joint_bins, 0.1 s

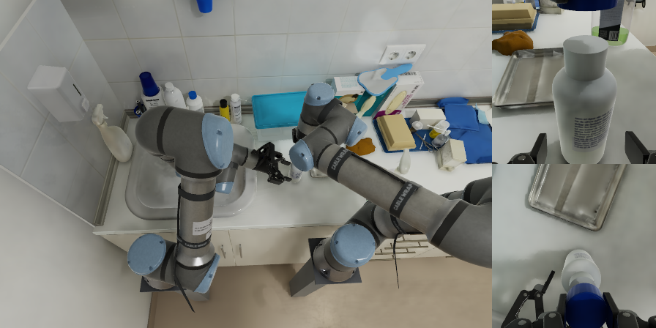R joints -52 -71 -128 -72 90 105, 345 -207 177, 0 0 -100, -92 -38 0, 37. L joints -107 -122 -133 6 31 66, 345 -179 53, -7 -87 -49, -100 8 0, 75. Camera -195 12 1015, 52 -1 -85, -4 -100 -1

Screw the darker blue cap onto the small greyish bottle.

128 128 128 128 128 128 1 127 126 129 130 128 126 217
